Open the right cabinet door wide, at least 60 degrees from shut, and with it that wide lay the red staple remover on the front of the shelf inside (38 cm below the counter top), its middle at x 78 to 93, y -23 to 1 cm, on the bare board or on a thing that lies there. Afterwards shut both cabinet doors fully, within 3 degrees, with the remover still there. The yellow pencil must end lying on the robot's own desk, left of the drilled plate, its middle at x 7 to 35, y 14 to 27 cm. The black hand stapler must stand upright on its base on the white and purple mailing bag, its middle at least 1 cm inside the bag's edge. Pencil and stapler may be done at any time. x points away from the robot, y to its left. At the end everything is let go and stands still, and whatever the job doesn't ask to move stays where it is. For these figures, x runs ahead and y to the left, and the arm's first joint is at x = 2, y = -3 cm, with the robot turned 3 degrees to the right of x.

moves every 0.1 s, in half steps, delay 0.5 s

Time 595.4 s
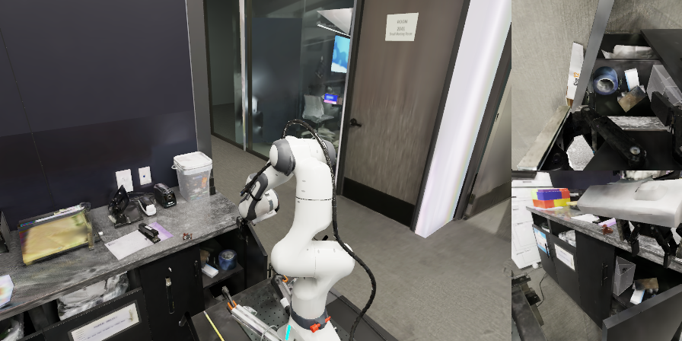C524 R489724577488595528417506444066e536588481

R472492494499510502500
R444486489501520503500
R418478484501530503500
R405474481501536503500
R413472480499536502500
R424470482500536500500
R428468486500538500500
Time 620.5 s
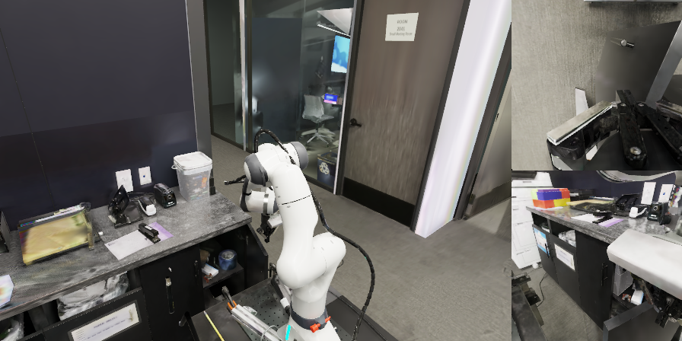C524 R514744573498600501418499443001e515598487

R420502508522488504500
R403502497529482507500e497494492
R412500494525482507500e500494494
R405496490526480510500
R401492495529478513500
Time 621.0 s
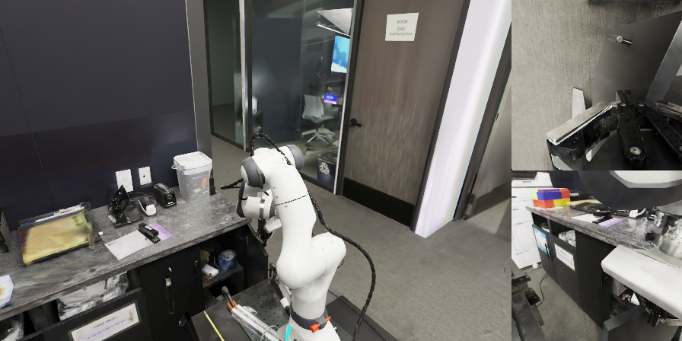C524 R509748573498600503419500442001e512601489

R420488502527482513500
R417496505527484513500
R411502513529484513500
R425504518524488511500
R418520524523492513500
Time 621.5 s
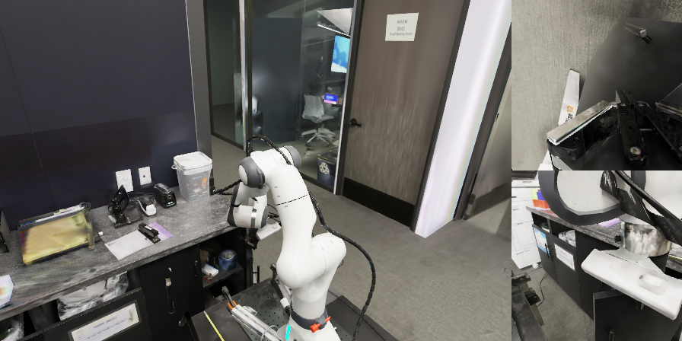C524 R495751571494598518425507434001e511601489

R413532533524496516500
R420532536520498514500
R412540546519500518500
R500500500500500500500
R500500500
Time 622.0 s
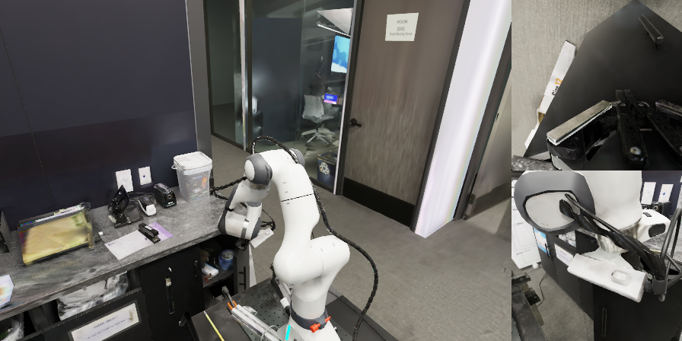C524 R483751569486594531430513429000e515603493

R516492502
R500486506
R487486506
R483486504
R481486504
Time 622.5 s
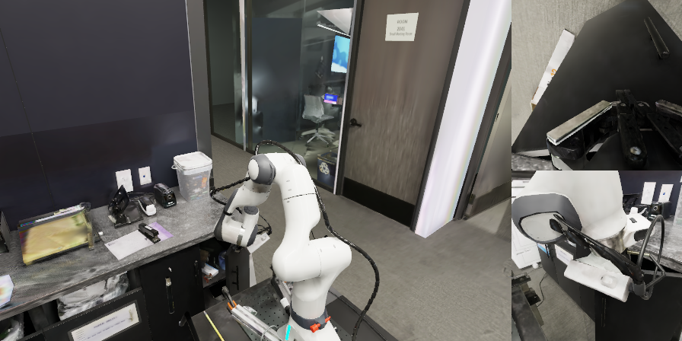C524 R481754568485592535430515430000e518607497

R481486506
R483488506
R487492506
R493496506
R498502506
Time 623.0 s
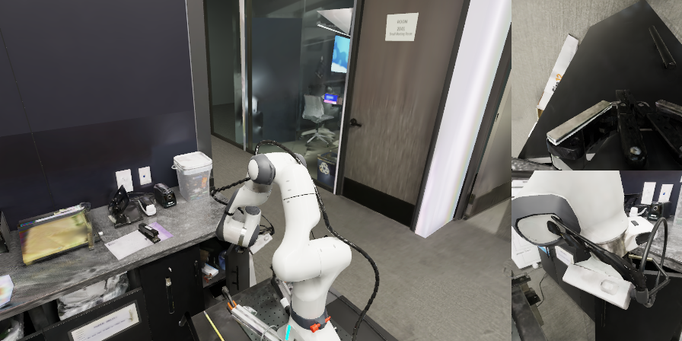C524 R483754568486593535430516431001e518606497

R500504504
R499504504
R499504504
R497504503
R497504503
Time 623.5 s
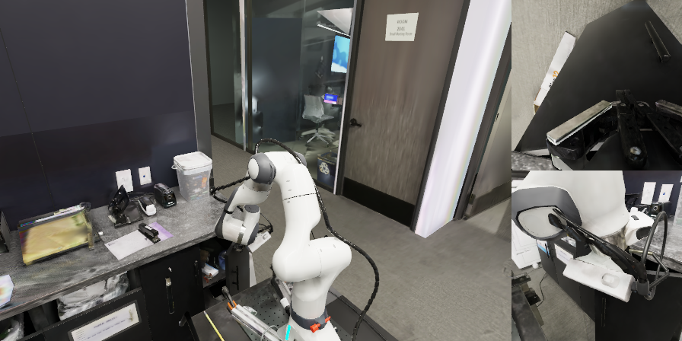C524 R481752568484593535431515430001e518605496

R499504502
R499506502
R499506502
R499506502
R499504502
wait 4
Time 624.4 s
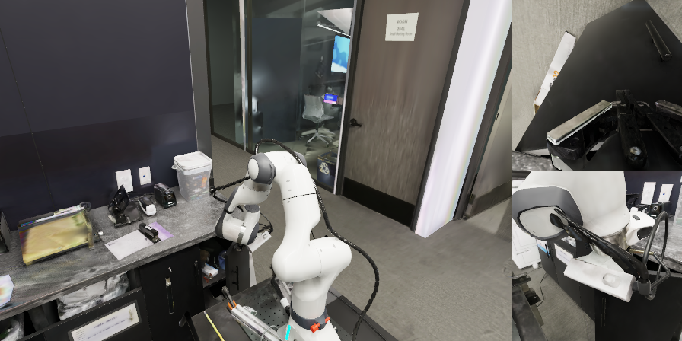C524 R480752568484593534430514430001e517605496

R504508506509486499500
R507518511516474497500
R503526516520468499500
R503532514522468500500
R492528510518476503500
R476520508516484504500
R460514510512492507500
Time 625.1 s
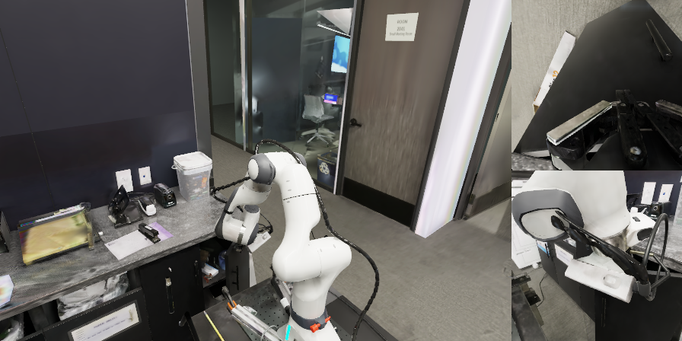C524 R480753569483592536432516428001e519607498

R449508517512496509500
R439510526512502513500
R432514532511510515500
R421516539509516521500e468558522
R415518545507522522500e459560519
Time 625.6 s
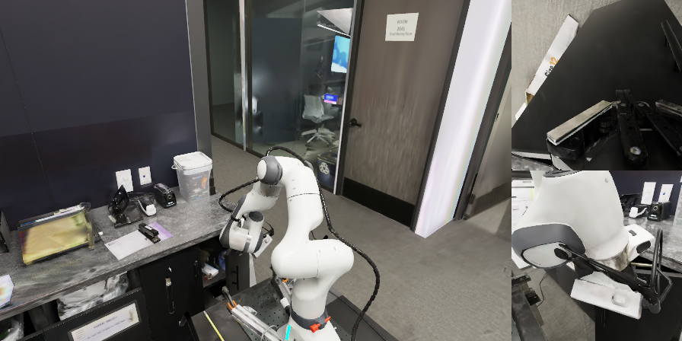C524 R479759571478589541440521423001e525615506

R412516550507524522500
R415514553507524522500
R441510544507518515500
R451508544503518514500
R459506540501516513500e473532503
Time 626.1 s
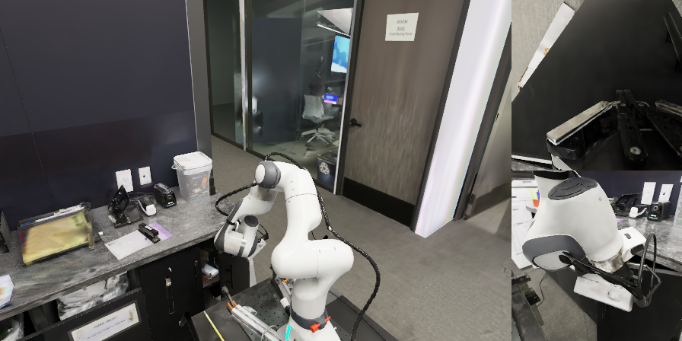C524 R469762575474586545433518428001e523622509

R464502538502516511500e474526501
R468502535500512511500
R470502529501510509500
R475502527499508508500
R481502523498506506500
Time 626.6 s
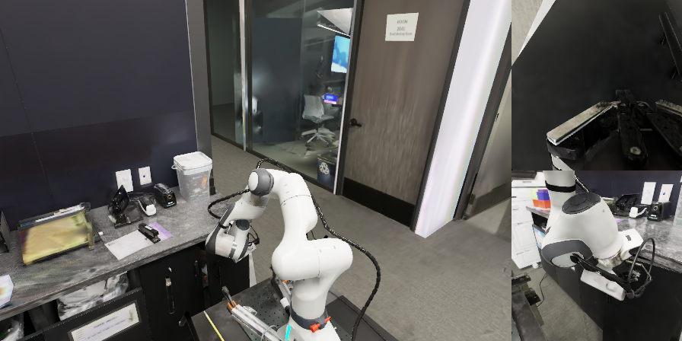C524 R458765581471583548424511436001e517630511

R481502521498506506500e481508495
R484502520499506504500e477506493
R482502519499504504500
R484500515
R487500512
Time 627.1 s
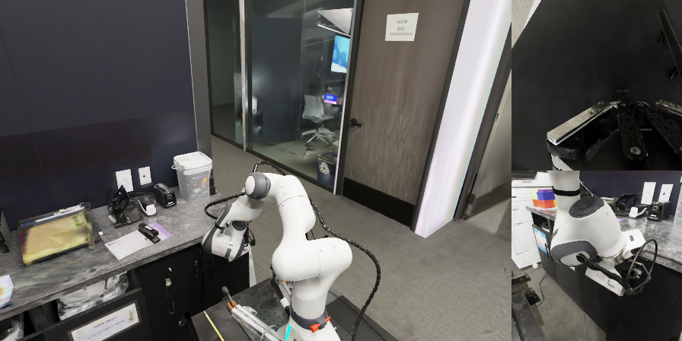C524 R453765586470581551420507441001e513633511

R492500510
R495500507
R496500505
R497500503
hold
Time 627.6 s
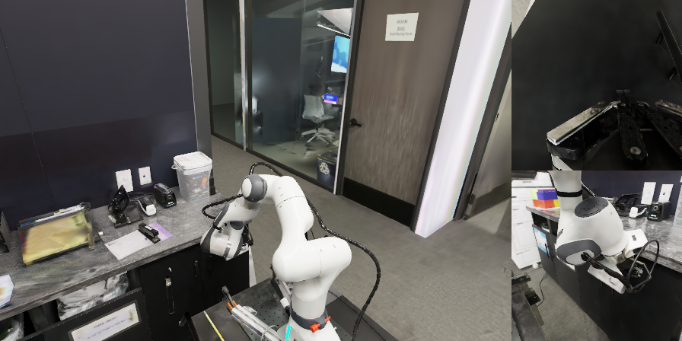C524 R451766588470581551418505443001e511634510

hold
hold
R512484481
R526468461
R541444432500500500540
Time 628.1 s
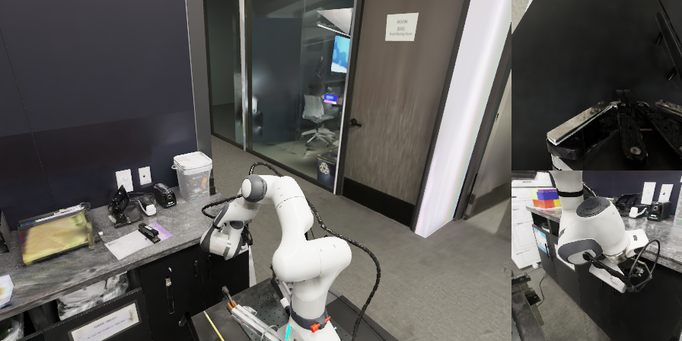C524 R450766589470581551418505444001e511634510

R555420405498502499540
R558398387489500496540e532358444
R555384378482498491540e522332414
R547404400484498492540
R547402398481498488540
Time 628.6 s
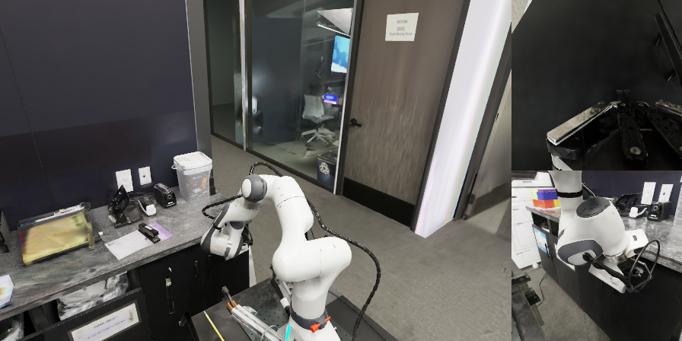C524 R451765587470581551418505443003e512631509

R549404393477500487540
R547408394477500487536
R544406397481500488527
R537428420486500491518
R535454441492500493509
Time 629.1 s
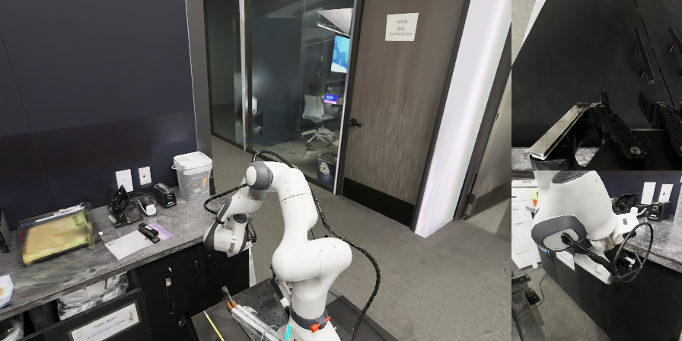C524 R455751574470584545418502442049e514615501

R533476459495500496500
R531492469
R527496474
R524496477
R518492481
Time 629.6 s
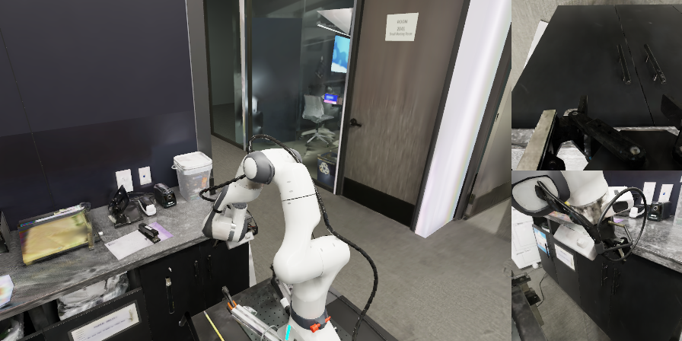C524 R458738562474590536419500442084e513599488

R509488486
R503490493
R501494498
hold
hold
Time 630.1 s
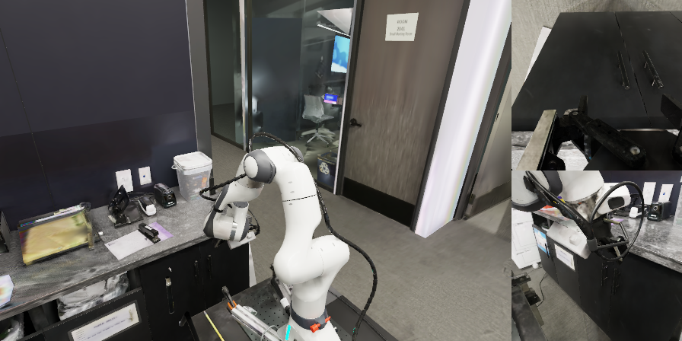C524 R461739559476591535418500443084e514596485

R499504504
R497504503
R497504503
R497502503
R497502503
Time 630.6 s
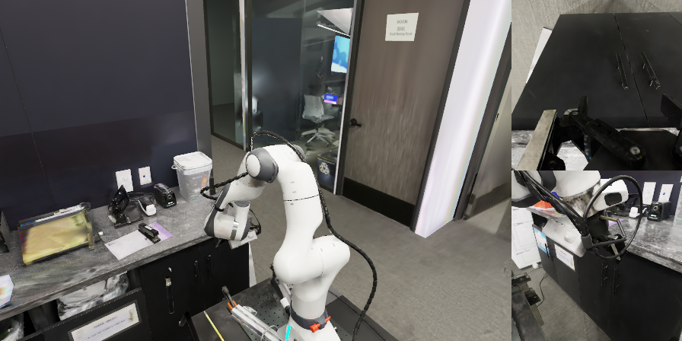C524 R462737558476590535418500443084e515595483

R497502503
R497502503
R497502503
R497502503
R497502503
R497502503
R497504503
R497504501
R499504502
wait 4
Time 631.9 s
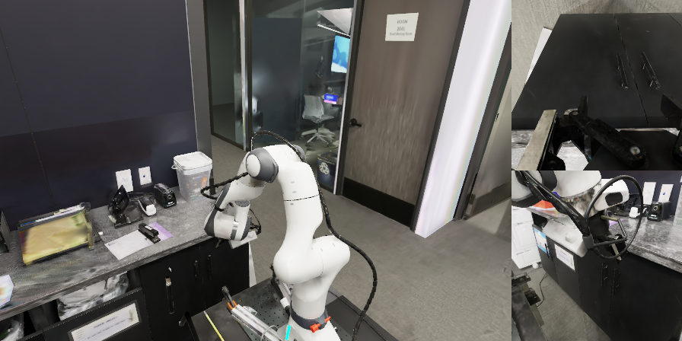C524 R462737558476591535418500442084e515595483

hold
hold
hold
hold
hold
